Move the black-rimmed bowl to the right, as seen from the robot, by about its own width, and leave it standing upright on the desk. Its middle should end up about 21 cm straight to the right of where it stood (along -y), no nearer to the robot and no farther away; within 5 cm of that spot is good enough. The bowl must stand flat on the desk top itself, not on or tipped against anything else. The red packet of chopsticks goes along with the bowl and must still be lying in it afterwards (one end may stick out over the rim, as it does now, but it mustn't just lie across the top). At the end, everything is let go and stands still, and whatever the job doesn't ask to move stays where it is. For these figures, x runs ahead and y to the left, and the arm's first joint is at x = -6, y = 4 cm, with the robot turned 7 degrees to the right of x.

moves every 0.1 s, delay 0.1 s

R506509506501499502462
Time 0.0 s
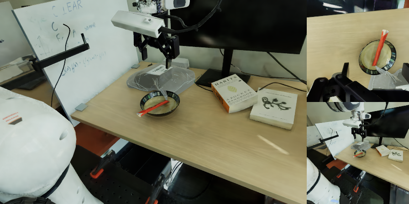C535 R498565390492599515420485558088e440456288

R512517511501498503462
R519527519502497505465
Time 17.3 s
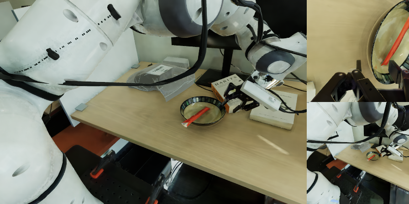C535 R569625406452584524423446535050e506510342

R509475493497498500500
R504495495497497500500
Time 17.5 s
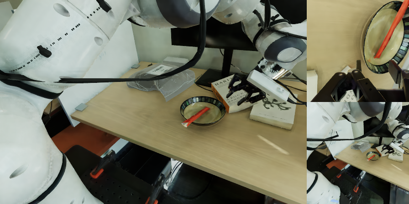C535 R571617405452584525423446535050e506507340

R501506496496497500500
R502508497497497499500
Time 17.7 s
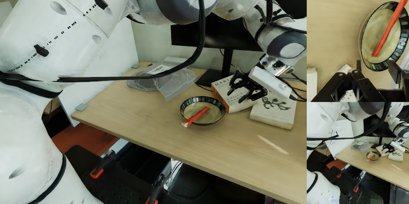C535 R571616405452584525424446535050e506506340

R502508497497498499500
R503507499498498499500
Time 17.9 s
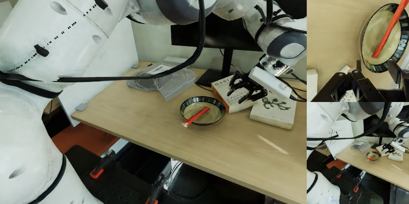C535 R571617404452585523423447535050e506507340

R503505501
R504502503
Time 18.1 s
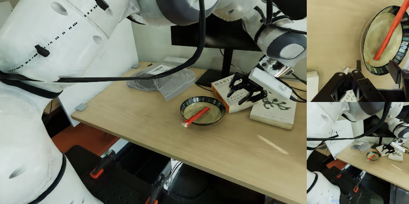C535 R571618403452585522423447535050e506507340

R503500503
R502499502
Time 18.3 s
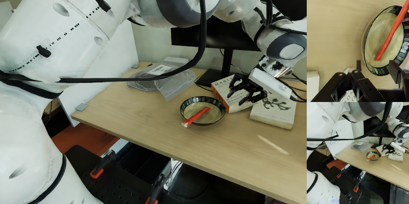C535 R571619404452585521422448535050e506508341

hold
hold
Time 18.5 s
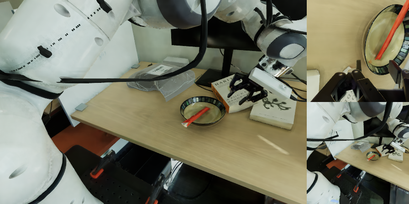C535 R572618404453585521422448535050e506508341

hold
hold
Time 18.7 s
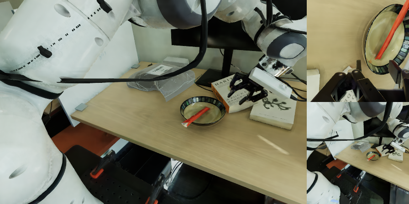C535 R572618404453585521422448535050e506508341

hold
hold
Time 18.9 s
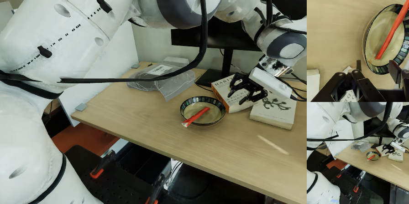C535 R572618404453585521422448535050e506508341

hold
hold
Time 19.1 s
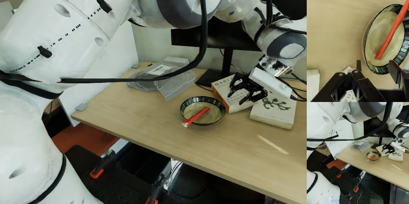C535 R571618404452585521422448535050e506508341

hold
hold
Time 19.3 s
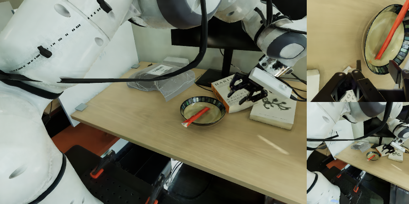C535 R571618404452585521422448535050e506508341

hold
hold
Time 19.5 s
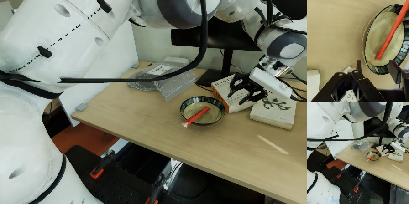C535 R572618404452585521422448535050e506508341

hold
hold
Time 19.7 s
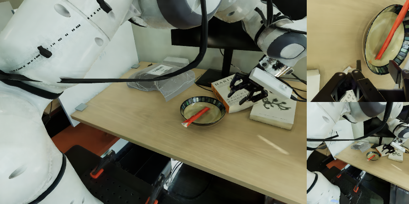C535 R572618404452585521422448535050e507508341

done
